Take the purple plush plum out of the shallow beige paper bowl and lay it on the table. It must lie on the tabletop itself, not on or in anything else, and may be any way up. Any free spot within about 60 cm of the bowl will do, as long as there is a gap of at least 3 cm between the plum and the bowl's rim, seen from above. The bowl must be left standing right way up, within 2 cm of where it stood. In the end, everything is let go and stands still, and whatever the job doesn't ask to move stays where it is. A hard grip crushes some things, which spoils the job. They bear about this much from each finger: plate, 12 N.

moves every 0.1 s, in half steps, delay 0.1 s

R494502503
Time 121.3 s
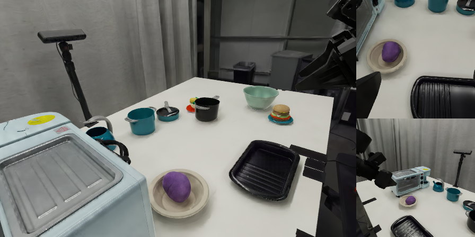C527 R554531339436564542554499584087

R477512509500500496500
R452522517499500494500
R426538522499500490500
R408552524499500488500
R394570520498500486500
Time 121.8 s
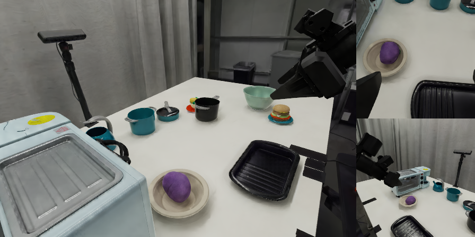C527 R543537342439568541553496585086

R385586515500500486500
R380602507500498484500
R385614500502498484500
R392620492502498486500
R406622486503500488500
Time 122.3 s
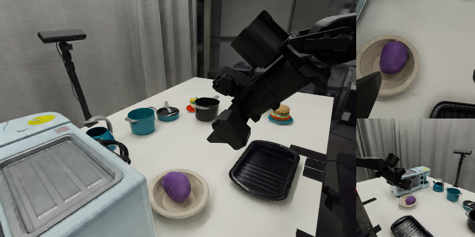C527 R515561344449576541550488586086

R421616480505500487500
R440600480505498489500
R456576483503498494500
R475548489
R492520497
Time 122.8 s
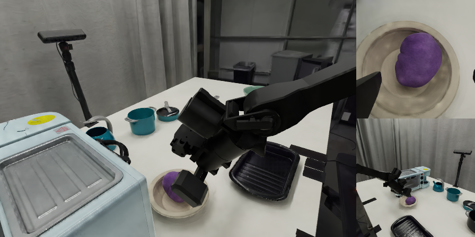C527 R499587339455579542547481586086

hold
hold
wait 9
R492510505500500498500
R489518507
R487522511
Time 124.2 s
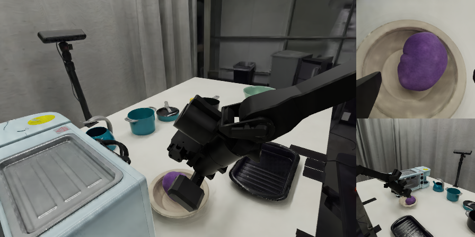C527 R498589339455579542548481586086

R489518511
R489514509
R489514507
R491512507
R491514507
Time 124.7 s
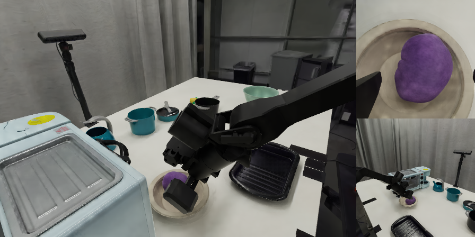C527 R496593341456579542548481586086

R493512507
R492508505
R495508507502502500500
R494510505
R496510504
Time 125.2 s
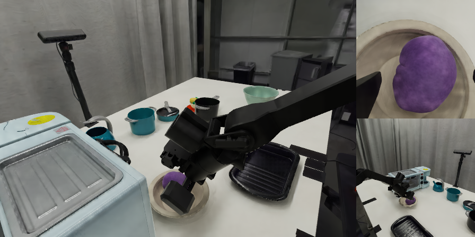C527 R494596343456579543548480585086

R494506505
R496508502
R494506505
R494506505
R494508505
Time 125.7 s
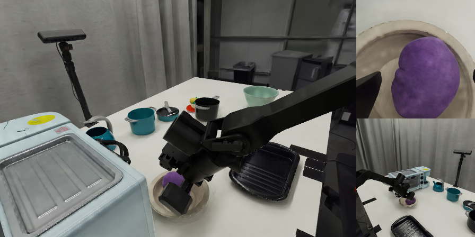C527 R493597344456579543549480585086

R494508505
R494508505
R495508507
R494506505
R498504502
